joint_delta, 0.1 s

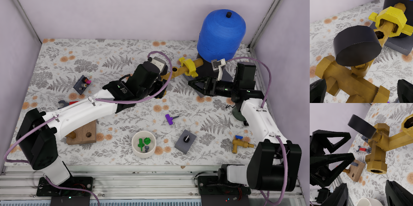R joints -3 75 52 -17 -66 15, 321 -172 251, 37 89 -27, 48 -43 -77, 38. L joints -51 95 80 -21 -19 -12, 349 -35 244, 73 -38 -56, -48 -88 -2, 75. Camera -161 4 956, 49 -4 -87, -1 -100 4

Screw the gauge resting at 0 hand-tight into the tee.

R500500500500500500501 L462535558457364400501
